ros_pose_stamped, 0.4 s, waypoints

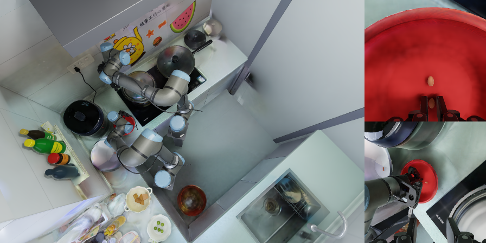R 483 -332 349, -6 47 -88, 11 -87 -47, 40. L 454 -121 23, -1 0 -100, -99 14 1, 14. Camera -124 130 1582, 6 -26 -96, -97 -24 0
right_pose: {position: {x: 0.4831, y: -0.3323, z: 0.3492}, orientation: {x: -0.968, y: -0.061, z: 0.017, w: 0.244}}
right_gripper: {position: 0.0396}
left_pose: {position: {x: 0.4538, y: -0.1205, z: 0.0231}, orientation: {x: 0.655, y: -0.756, z: -0.003, w: 0.004}}
left_gripper: {position: 0.0136}

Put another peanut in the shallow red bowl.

right_pose: {position: {x: 0.4831, y: -0.3323, z: 0.3494}, orientation: {x: -0.968, y: -0.061, z: 0.017, w: 0.244}}
right_gripper: {position: 0.0403}
left_pose: {position: {x: 0.4519, y: -0.1192, z: 0.0466}, orientation: {x: 0.659, y: -0.752, z: -0.002, w: 0.003}}
left_gripper: {position: 0.0143}
